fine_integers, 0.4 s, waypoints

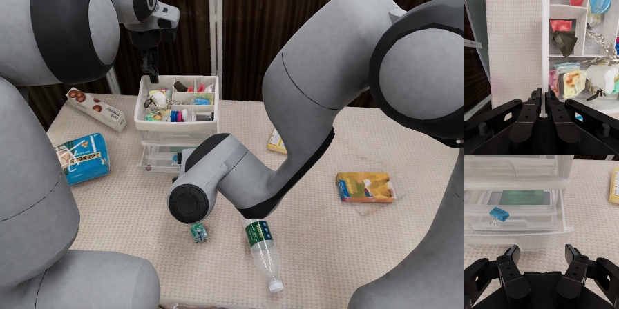R 379 129 82, 67 6 -74, 8 -100 0, 65. L 605 286 239, -1 1 -100, -100 -7 1, 5. Camera -110 19 793, 63 4 -77, 7 -100 0
37917,12947,8185,-28973,-1177,-11174,6486,60543,28612,23859,22930,-21452,-152,494

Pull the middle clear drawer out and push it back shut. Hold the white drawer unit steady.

32497,12591,8184,-28988,-1151,-11145,2512,60537,28607,23864,22930,-21452,-153,7
